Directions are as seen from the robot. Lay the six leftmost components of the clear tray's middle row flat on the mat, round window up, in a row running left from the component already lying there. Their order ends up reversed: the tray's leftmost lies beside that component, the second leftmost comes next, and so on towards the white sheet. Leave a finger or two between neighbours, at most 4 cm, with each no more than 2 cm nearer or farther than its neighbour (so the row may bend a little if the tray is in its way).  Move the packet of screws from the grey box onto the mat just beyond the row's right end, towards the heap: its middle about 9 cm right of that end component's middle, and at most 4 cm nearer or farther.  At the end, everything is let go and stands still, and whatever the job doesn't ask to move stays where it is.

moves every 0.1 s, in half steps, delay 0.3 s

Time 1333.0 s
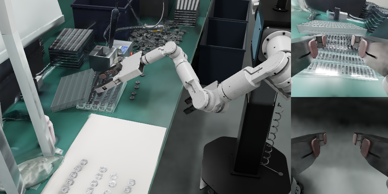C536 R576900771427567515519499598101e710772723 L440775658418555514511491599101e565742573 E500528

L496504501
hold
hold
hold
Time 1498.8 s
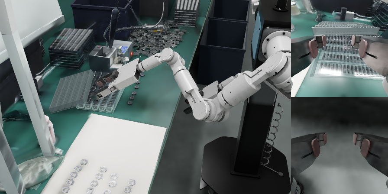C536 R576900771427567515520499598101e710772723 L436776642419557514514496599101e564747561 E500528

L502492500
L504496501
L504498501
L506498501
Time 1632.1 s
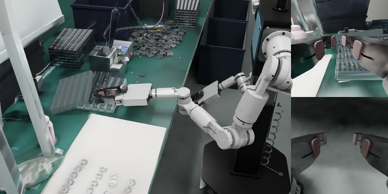C536 R577900771427567515520499598101e710772723 L439774627402515515517511598026e590770541 E500528

hold
hold
hold
hold
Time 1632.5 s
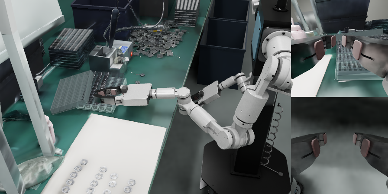C536 R577900771427567515520499598101e710772723 L439774627402515515517511598031e590770541 E500528

hold
L500500500500500500505
hold
hold
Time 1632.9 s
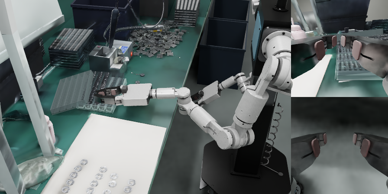C536 R577900771427567515520499598101e710772723 L439774627402515515517511598031e590770541 E500528

hold
hold
L500500500500500500505
hold
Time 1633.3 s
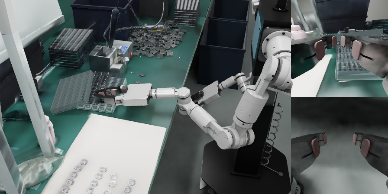C536 R577900771427567515520499598101e710772723 L439774627402515515517511598024e590770541 E500528

hold
hold
hold
L500500502
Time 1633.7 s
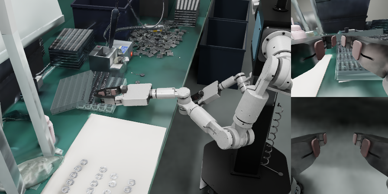C536 R577900771427567515520499598101e710772723 L439774627402515515517511598024e590770541 E500528

L501502506
L501502506
hold
hold
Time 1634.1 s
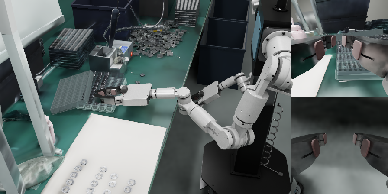C536 R577900771427567515520499598101e710772723 L439774627402515515517511598028e590770541 E500528

L500502500
L500502500
L500500500
hold
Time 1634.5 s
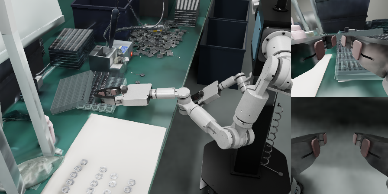C536 R577900771427567515520499598101e710772723 L439775627402515515516511598031e590770542 E500528

hold
hold
hold
hold
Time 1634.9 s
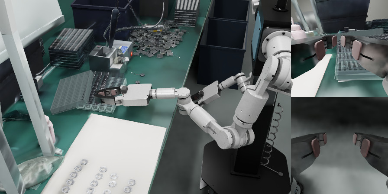C536 R577900771427567515520499598101e710772723 L439775627402515515516511598025e590770542 E500528

hold
hold
hold
hold
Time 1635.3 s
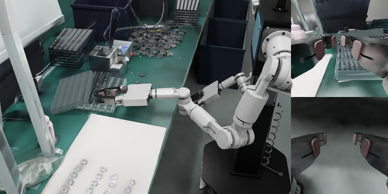C536 R577900771427567515520499598101e710772723 L439775627402515515516511598024e590770542 E500528

hold
hold
hold
hold
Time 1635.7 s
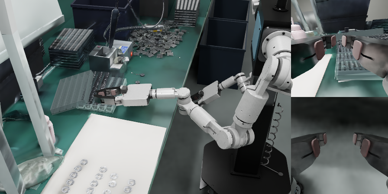C536 R577900771427567515520499598101e710772723 L439775627402515515516511598030e590770542 E500528

hold
hold
hold
hold
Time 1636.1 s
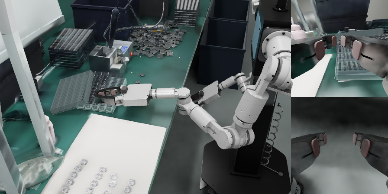C536 R577900771427567515520499598101e710772723 L439775627402515515516511598031e590770542 E500528

hold
hold
hold
hold
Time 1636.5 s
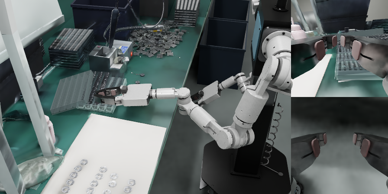C536 R577900771427567515520499598101e710772723 L439775627402515515516511598025e590770542 E500528

hold
hold
hold
hold
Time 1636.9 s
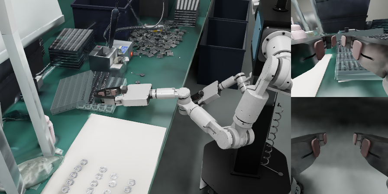C536 R577900771427567515520499598101e710772723 L439775627402515515516511598024e590770542 E500528

hold
hold
hold
hold
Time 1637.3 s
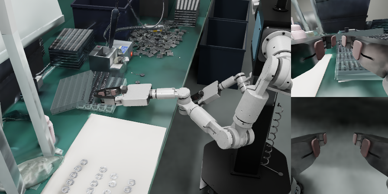C536 R577900771427567515520499598101e710772723 L439775627402515515516511598026e590770542 E500528

hold
hold
hold
hold
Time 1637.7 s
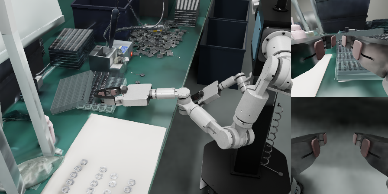C536 R577900771427567515520499598101e710772723 L439775627402515515516511598030e590770542 E500528

hold
hold
hold
hold
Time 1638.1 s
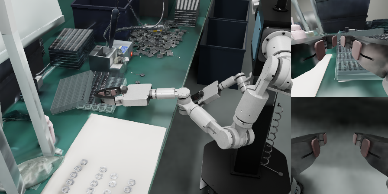C536 R577900771427567515520499598101e710772723 L439775627402515515516511598029e590770542 E500528

hold
hold
hold
hold
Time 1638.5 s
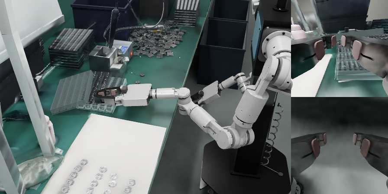C536 R577900771427567515520499598101e710772723 L439775627402515515516511598024e590770542 E500528

hold
hold
hold
L500500502
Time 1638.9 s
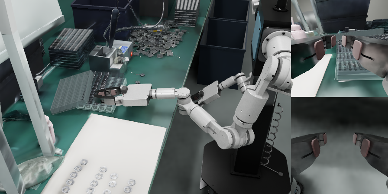C536 R577900771427567515520499598101e710772723 L439775627402515515516511598030e590771542 E500528

L503500505
L503500505
L501500504
hold
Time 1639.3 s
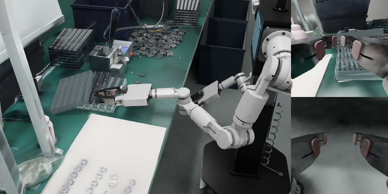C536 R577900771427567515520499598101e710772723 L439775628402515515517511598031e590771542 E500528

hold
hold
hold
hold
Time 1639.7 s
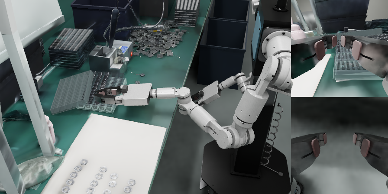C536 R577900771427567515520499598101e710772723 L439775628402515515517511598024e590771542 E500528

hold
hold
hold
hold
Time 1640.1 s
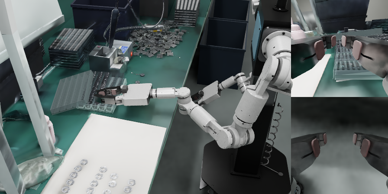C536 R577900771427567515520499598101e710772723 L439775628402515515517511598024e590771542 E500528

hold
hold
hold
hold
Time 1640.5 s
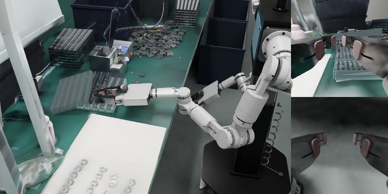C536 R577900771427567515520499598101e710772723 L439775628402515515517511598027e590771542 E500528

hold
hold
hold
hold
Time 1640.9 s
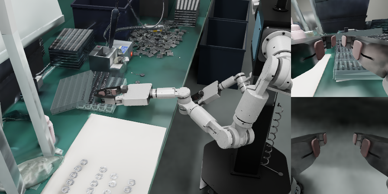C536 R577900771427567515520499598101e710772723 L439775628402515515517511598031e590771542 E500528

hold
hold
hold
hold
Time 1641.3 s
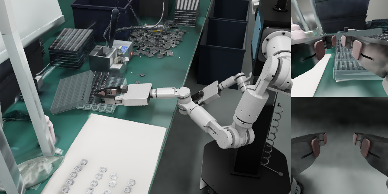C536 R577900771427567515520499598101e710772723 L439775628402515515517511598031e590771542 E500528

hold
hold
hold
hold
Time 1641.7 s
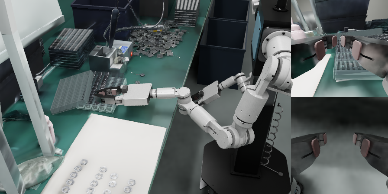C536 R577900771427567515520499598101e710772723 L439775628402515515517511598024e590771542 E500528

hold
hold
hold
hold
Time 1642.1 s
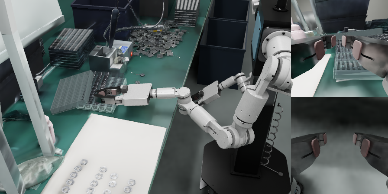C536 R577900771427567515520499598101e710772723 L439775628402515515517511598027e590771542 E500528

hold
hold
hold
hold
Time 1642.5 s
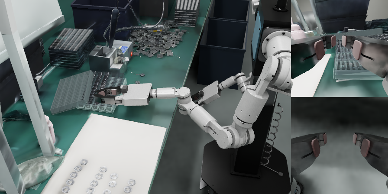C536 R577900771427567515520499598101e710772723 L439775628402515515517511598031e590771542 E500528

hold
hold
hold
hold
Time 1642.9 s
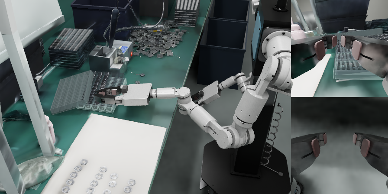C536 R577900771427567515520499598101e710772723 L439775628402515515517511598030e590771542 E500528

hold
hold
hold
hold
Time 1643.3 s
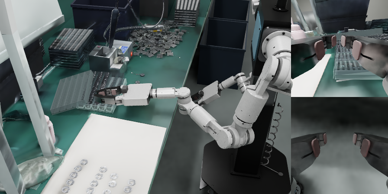C536 R577900771427567515520499598101e710772723 L439775628402515515517511598024e590771542 E500528

hold
hold
hold
hold
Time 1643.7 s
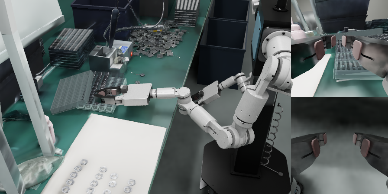C536 R577900771427567515520499598101e710772723 L439775628402515515516511598026e590771542 E500528

hold
hold
hold
hold
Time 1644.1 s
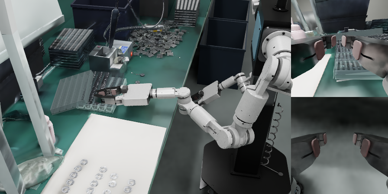C536 R577900771427567515520499598101e710772723 L439775628402515515516511598031e590771542 E500528

hold
hold
hold
hold
